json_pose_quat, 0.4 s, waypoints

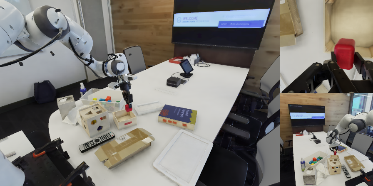R 678 96 128, -9 -27 -96, 40 87 -29, 36. Camera 79 -489 643, 69 57 -45, 63 -78 -2
{"arm": {"position": [0.678, 0.096, 0.128], "rotation": [0.015, -0.209, -0.967, 0.145], "gripper": 0.036}}

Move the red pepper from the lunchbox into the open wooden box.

{"arm": {"position": [0.688, 0.100, 0.081], "rotation": [0.013, -0.208, -0.967, 0.146], "gripper": 0.000}}
